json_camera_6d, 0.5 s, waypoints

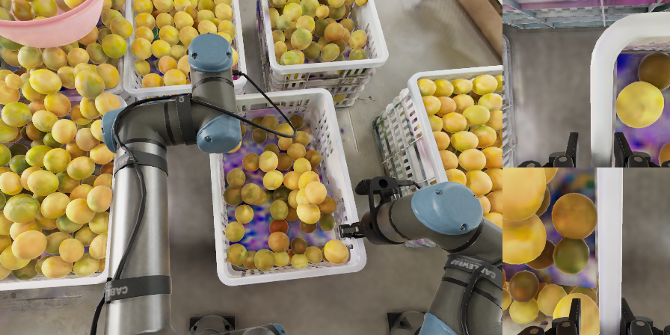R 249 161 684, -12 32 94, 99 -6 14, 34. L -111 -92 755, -13 31 94, 99 -6 16, 35. Camera 958, 1 -29 -96
{"right": {"position": [0.249, 0.161, 0.684], "rotation": [-0.098, -0.944, 0.314, 0.988, -0.055, 0.141], "gripper": 0.034}, "left": {"position": [-0.111, -0.092, 0.755], "rotation": [-0.104, -0.948, 0.302, 0.986, -0.058, 0.156], "gripper": 0.035}}

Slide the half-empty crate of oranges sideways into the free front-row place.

{"right": {"position": [0.250, 0.160, 0.696], "rotation": [-0.094, -0.951, 0.295, 0.984, -0.044, 0.173], "gripper": 0.034}, "left": {"position": [-0.114, -0.087, 0.767], "rotation": [-0.105, -0.949, 0.299, 0.985, -0.059, 0.159], "gripper": 0.034}}
